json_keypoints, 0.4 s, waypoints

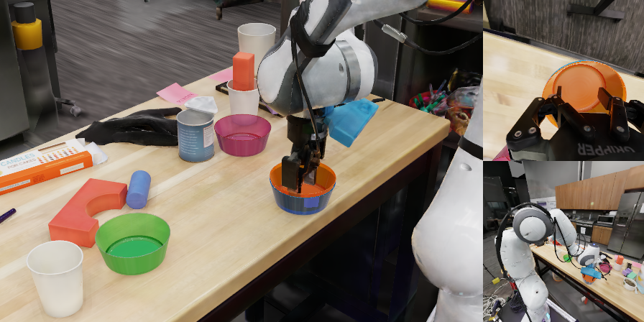R 363 -248 26, 0 0 -100, -6 100 0, 68. Camera -59 658 673, 45 -74 -51, -85 -52 0
{"arm": {"points": [363.9, -248.2, 145.9, 365.9, -291.6, 25.7, 361.0, -203.8, 26.1]}}

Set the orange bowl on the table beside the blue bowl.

{"arm": {"points": [363.0, -248.2, 161.7, 366.1, -301.7, 41.5, 360.4, -193.9, 41.9]}}
